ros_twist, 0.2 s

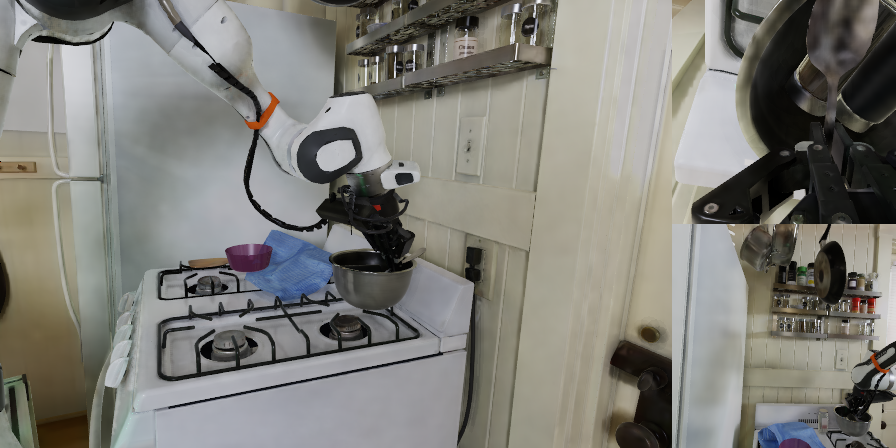R 680 -123 137, 39 -3 -92, 6 100 -1, 10. Camera 74 -656 361, 63 75 -18, 77 -64 4

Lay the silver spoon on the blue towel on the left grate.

twist: {linear: {x: 0.001, y: 0.000, z: 0.002}, angular: {x: 0.00, y: -0.01, z: 0.00}}
gripper: {position: 0.000}
